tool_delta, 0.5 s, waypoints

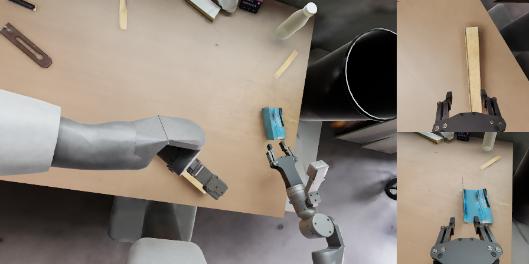R 397 634 -29, -15 49 86, 99 0 17, 39. L 77 601 -58, 19 97 -17, -67 0 -75, 59. Camera 699, 20 98 3, 98 -20 0

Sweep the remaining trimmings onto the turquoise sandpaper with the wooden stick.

R510500468500500500501 L500500500500500500501
